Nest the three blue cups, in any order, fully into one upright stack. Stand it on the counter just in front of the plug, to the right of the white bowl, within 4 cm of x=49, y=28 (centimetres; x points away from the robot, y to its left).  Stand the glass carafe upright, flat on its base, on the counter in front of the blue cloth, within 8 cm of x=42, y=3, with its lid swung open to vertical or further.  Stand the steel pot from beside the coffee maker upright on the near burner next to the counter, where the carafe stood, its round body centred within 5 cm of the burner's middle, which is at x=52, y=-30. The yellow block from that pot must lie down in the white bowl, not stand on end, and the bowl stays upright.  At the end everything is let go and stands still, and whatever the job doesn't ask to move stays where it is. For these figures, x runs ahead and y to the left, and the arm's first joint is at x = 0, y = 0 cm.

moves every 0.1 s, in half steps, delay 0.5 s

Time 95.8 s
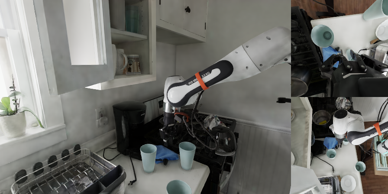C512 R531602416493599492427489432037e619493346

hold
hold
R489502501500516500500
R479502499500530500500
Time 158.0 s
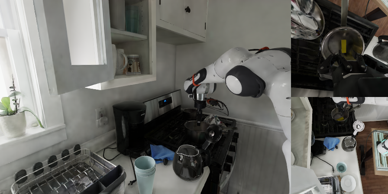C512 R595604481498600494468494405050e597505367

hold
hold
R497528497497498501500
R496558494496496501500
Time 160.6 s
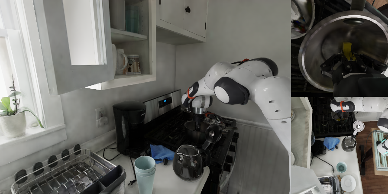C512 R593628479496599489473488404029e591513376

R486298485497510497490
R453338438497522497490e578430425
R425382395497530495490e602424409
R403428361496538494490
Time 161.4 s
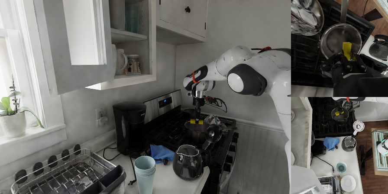C512 R589595478497600492468491406029e604502366

R401478341501542509490
R403480346503542505490
R408486352501542503490e562500472
R414496360501542498490e532498473
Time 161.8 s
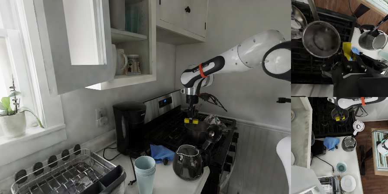C512 R571590455500600492450493414029e621495356

R417504367501540496490
R417510369502540494490
R416512371500538494490
R412512370500538494490
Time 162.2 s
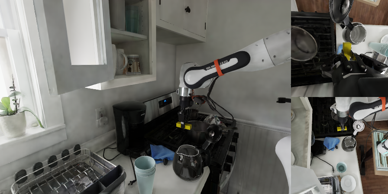C512 R552585430494599492435490424029e638493352

R409512369497538495490
R405514367496538494490
R402518369496538494490
R397520371496538492490
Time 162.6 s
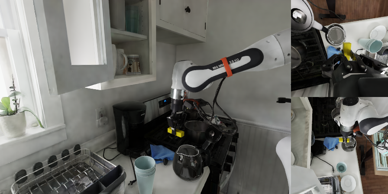C512 R536584408493600495424491436029e641493348

R392520374496538492490
R387522376496536492490
R383526377497536491490
R388558387497534491490
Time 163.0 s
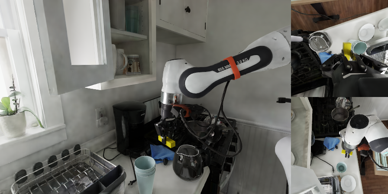C512 R521583385491600497415491447029e637492346

R391590397497534491490
R412636427497528491490
R431668454497522489490
R454684481499516489490
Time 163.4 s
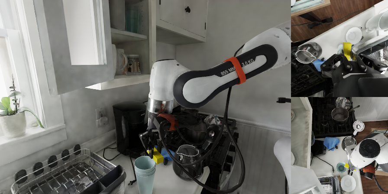C512 R506584362491600498409491460029e627492343

R468690496499514491490
R482660503499512491490
R492630504498510493490
R498580506498508493490e448524504
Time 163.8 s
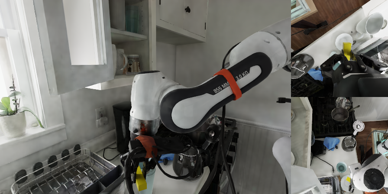C512 R493598346491600498405491469029e612493339

R502544507497506495490e470514507
R504522512497508495490
R505514516500508494490
R508516515500508494490
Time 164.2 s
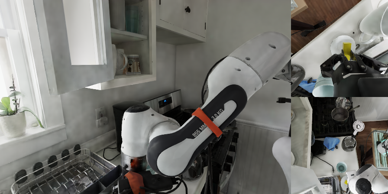C512 R488621344492600499404492472029e599497337

R508516513500506494490
R508514513500506494490
R508514509500504494490
R506510506500502494490
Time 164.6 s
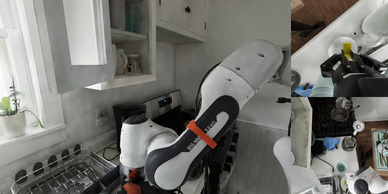C512 R487625343492600498404492472029e595499337

R503506503
hold
R496496501
R496496499
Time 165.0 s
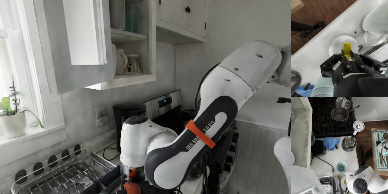C512 R488626344493600498404493474029e594499338

R496498499
hold
hold
hold
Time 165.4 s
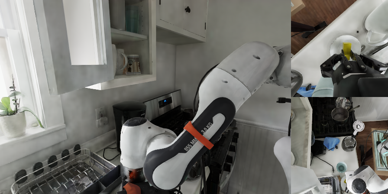C512 R489627345495600498403495475029e593500338

hold
hold
hold
R500520500
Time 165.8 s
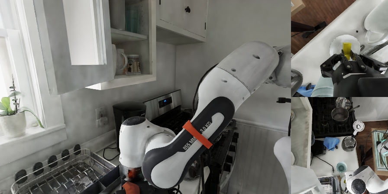C512 R488627345495600498403495475029e593500338

R500542500
R498550499
R496552499
R492536499
R492520499500500506490
R491506497500500506515
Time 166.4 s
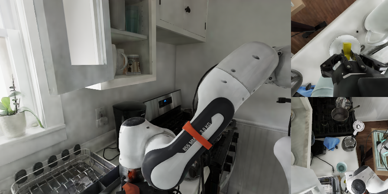C512 R489629345496600498403496475029e592501337

R492500497499500508515
R492500497498500506515
R494500498498500506508
hold
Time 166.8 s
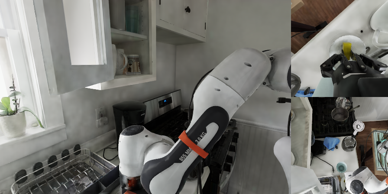C512 R489635345498600499403498475029e589502337

hold
R504504499
R504504499
R504502499
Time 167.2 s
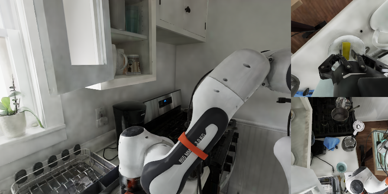C512 R488635345496600498403496475044e588502337

hold
hold
R502466501
R502434501
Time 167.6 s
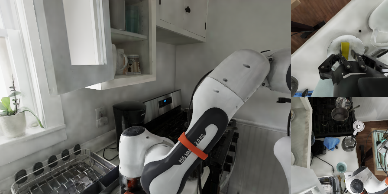C512 R488635345495600498403495475044e588502337

R505378497
R512332496
R521302488
R528292484
R532328485506502496500
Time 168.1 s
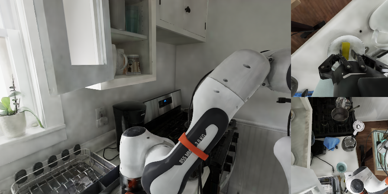C512 R488634345494600498403494475044e591501337

R531366489508502496500
R524424497508504494500
R515466505509504492500
R510490509507504492500
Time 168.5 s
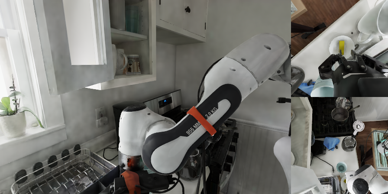C512 R488609343493600495404492474044e601497338

R504498512507504492500
R504498512509504492500
R503496511508504494500
R499496508506504496500
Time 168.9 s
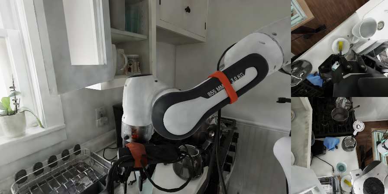C512 R491593340491599495404490473044e611493338

R496496505503504497500
R497498503
R497500503
hold
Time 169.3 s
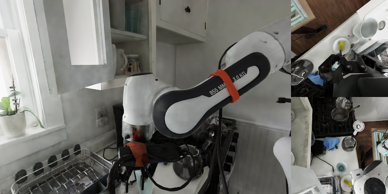C512 R492593341493600496404492474044e612493338

hold
hold
hold
hold
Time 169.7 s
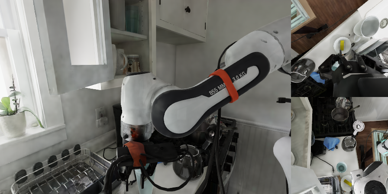C512 R492593341495600498403494475044e611493338

hold
hold
hold
hold
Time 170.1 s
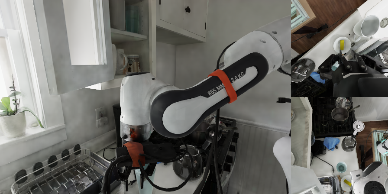C512 R492593341495600498403494476044e611493338

hold
hold
hold
hold
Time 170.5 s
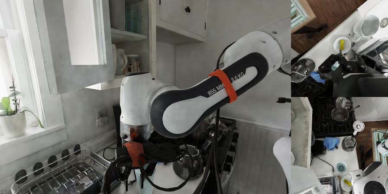C512 R492593341495600498403494475044e611493338

hold
hold
hold
hold
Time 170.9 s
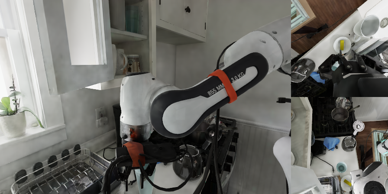C512 R492593341495600498403494475044e611493338

done
